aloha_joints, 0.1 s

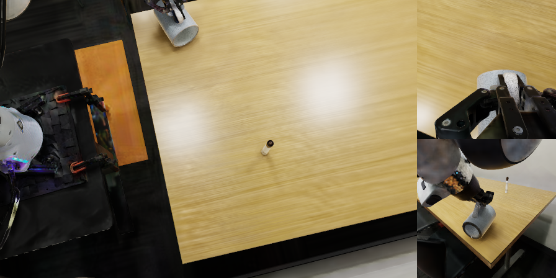R joints 28 29 8 -111 -51 110 -40, 529 188 112, 20 -69 -69, -96 -28 0, 16. Camera 442 -394 1193, 6 21 -98, 96 -28 0
[0.492, 0.513, 0.145, -1.939, -0.883, 1.918, -0.700, 0.19]

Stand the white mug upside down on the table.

[0.353, 0.392, 0.159, -2.057, -0.770, 2.129, -0.849, 0.00]
